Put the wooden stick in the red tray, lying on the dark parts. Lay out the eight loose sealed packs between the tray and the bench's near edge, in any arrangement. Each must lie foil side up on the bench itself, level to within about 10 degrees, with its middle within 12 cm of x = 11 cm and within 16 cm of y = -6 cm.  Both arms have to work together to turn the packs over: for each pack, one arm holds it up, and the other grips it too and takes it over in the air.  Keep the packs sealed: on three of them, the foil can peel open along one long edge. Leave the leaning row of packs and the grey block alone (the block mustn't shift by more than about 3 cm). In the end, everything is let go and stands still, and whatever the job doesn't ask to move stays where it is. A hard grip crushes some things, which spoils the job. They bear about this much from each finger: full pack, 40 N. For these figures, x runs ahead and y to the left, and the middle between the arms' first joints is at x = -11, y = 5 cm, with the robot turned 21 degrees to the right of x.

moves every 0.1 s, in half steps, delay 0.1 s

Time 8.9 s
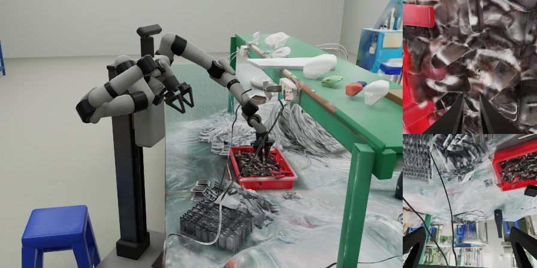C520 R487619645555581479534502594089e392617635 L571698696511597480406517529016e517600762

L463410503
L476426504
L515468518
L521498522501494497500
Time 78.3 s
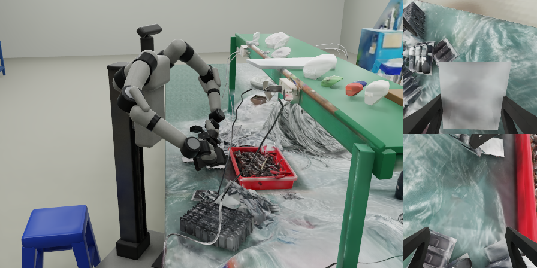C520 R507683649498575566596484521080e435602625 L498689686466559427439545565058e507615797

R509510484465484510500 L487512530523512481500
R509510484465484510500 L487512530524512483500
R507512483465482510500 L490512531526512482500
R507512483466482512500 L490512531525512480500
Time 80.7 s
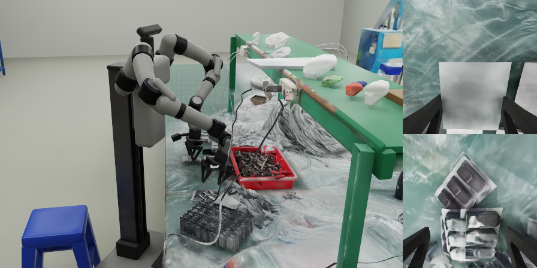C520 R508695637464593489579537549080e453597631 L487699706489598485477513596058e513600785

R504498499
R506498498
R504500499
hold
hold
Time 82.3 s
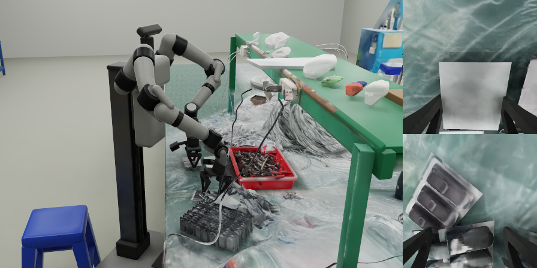C520 R509707637472596497586526543075e452603631 L489707707501600501485499599058e514605773

R497510499 L497510497
R497506499500500500495 L497506497499502503514
R498504501500498500495 L497504497499502503512
R496504499499498503492 L496502495498500501508
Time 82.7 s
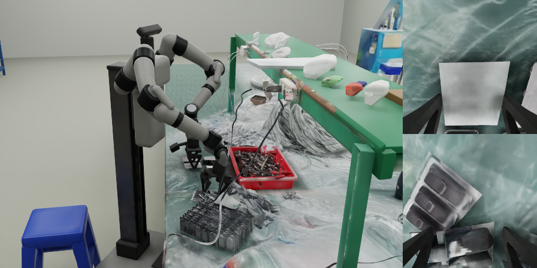C520 R509708637473596497587526543070e452604631 L489708707500600501485499599070e514605773

R496504499501500502492 L497502497
R496504501501500502492 L497502497
R496502499500500500492
R496502499500500500492
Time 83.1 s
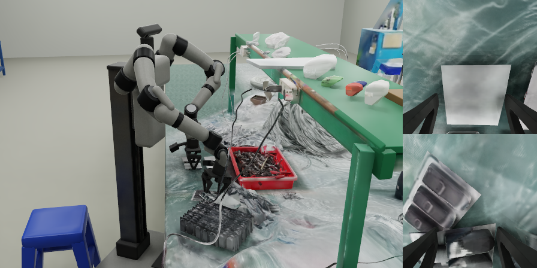C520 R509708637473596497587526543060e452604631 L488708707500600500485500599070e514606773

R498500501500498500492
R498500501500498500495
R497500499498500501495
R493500498498500501506 L502492499
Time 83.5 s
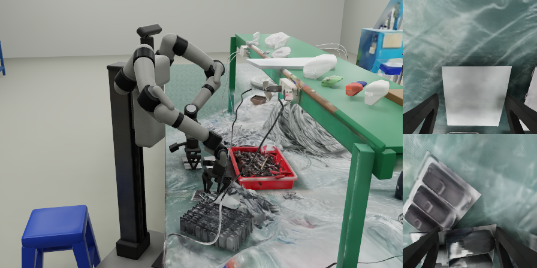C520 R509708637473596497587526543058e452604631 L488708707500600500485500599070e514606773

R487498500 L502482499
R483496500 L504476494496498506500
R479496495 L507476491491496510500
R486482497 L517478488487492511506
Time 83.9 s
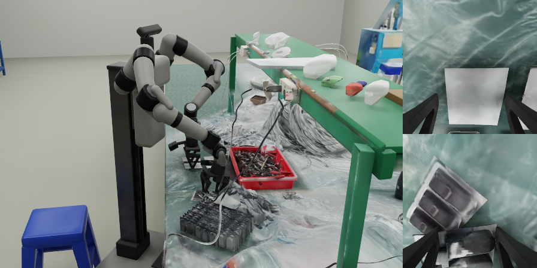C520 R506708637473596496586526544058e450602631 L488706706497600497484503599070e514605776

R492466496 L512480487486490514506
R502456499508504497500 L511480483483490517500
R504456501511506496500 L512482481481490518500
R499464504519510495500 L510486481481490519500
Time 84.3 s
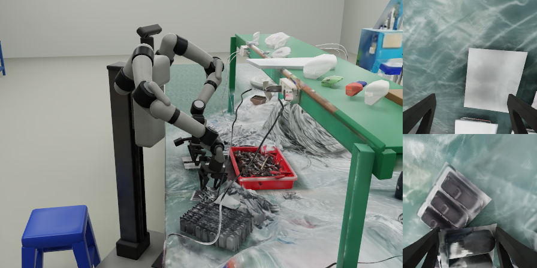C520 R505702637473596501587524542058e447599629 L492702702489598484477513596075e513603782

R503468514527510492500 L511486479480488522500
R504470518533512490500 L513486478478486523500
R500476519535514490500 L517488481478486521500
R495482517535514492500 L512488481478488523500
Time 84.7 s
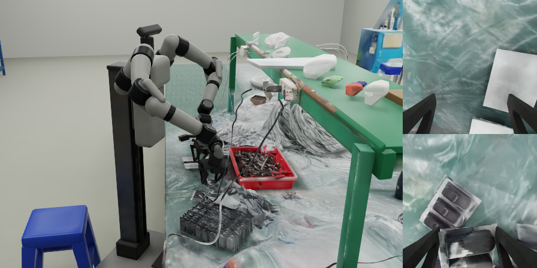C520 R506696642480595523591510540058e444597628 L494698696477592467467524591075e512605787

R497480516535514492500 L513486478478488523500e495510515
R500478517537514491500 L515486477478488521500e496510512
R500476519537516491500 L515486477478488521500
R500480517535516492500 L515484476478488521500
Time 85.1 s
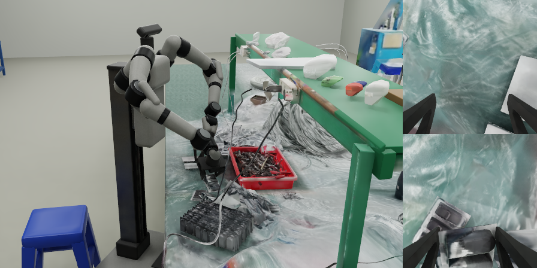C520 R506691646488587548595495531058e441599626 L497695691468581451456533584075e511608790

R500478517537514491500 L513486478478488523500
R502478516536514489500 L513484476478488523500
R500478517535514490500 L516484475478488521500
R498478518535516492500 L515484476476488521500
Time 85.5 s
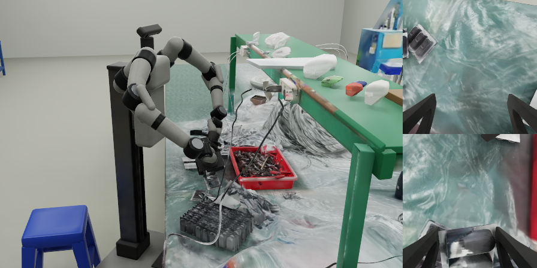C520 R506687650499573569596483520058e438603626 L500692686462567437445538574075e509613792

R502476516537516491500 L512484474476488521500
R501476515537514491500 L512484474476488521500
R499478515535514492500 L511480471476488521500
R499478520535512492500 L513480470476488521500
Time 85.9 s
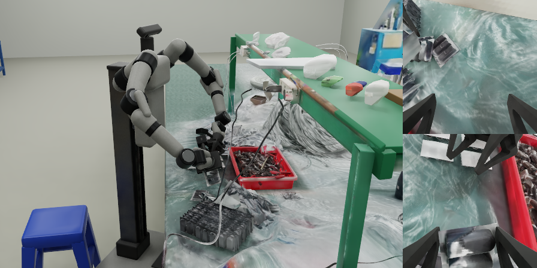C520 R507682654512552585596473503058e436607626 L504690681460551424433541562075e508620792

R500478519535512490500 L513480470476488521500
R502478516535514490500 L513480470476488521500
R500478517537514491500 L513480470474490522500
R499478520537512491500 L513480472474490522500
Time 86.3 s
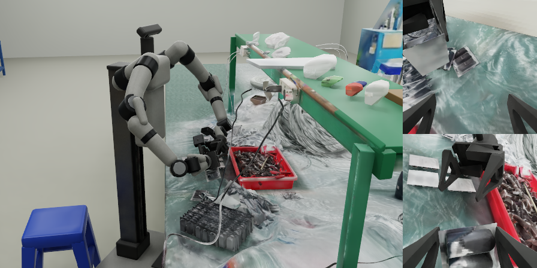C520 R507677657523529593594468487058e434613627 L507686676461531414423540550075e506627789

R501476521537512491500 L513480472477488523500
R501486515521508494500 L504486482486494514500
R502486512519506493500 L505486483485496512500
R505480513520508491500 L511482483483494512500
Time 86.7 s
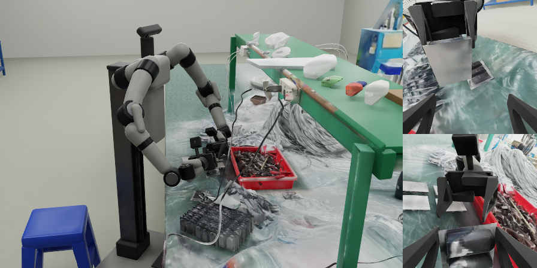C520 R507674659530511595591468474058e432619628 L510684672463517408416537540075e503634786

R503480514523508492500 L508486482486494514500
R500490513515504495500 L500490487490498508500
R499492509511502496500 L503488490491498505500
R505486507513504495500 L505488492491498505500
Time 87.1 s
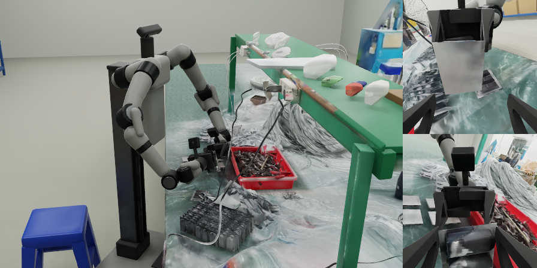C520 R507673661534499594589469467058e431622629 L511683670466508406412534534075e502638784

R505484507513504495500 L507488489490496508500
R502488510512504493500 L505488490490498508500
R503488508512504493500 L503488490490498508500
R503488508513504495500 L505488492490498508500
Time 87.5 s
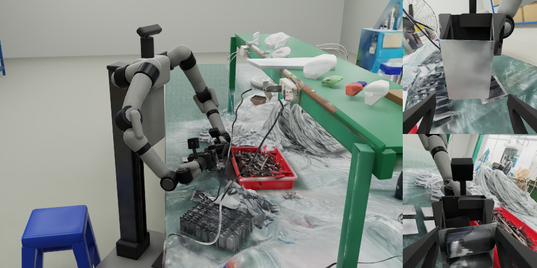C520 R507671662537491592587470462058e430624629 L512682668469502405410531530075e501640783

R502490506507502495500e488512502 L502490493493498505500
R501492504e490508502 L499494496
L499494498
L502494499
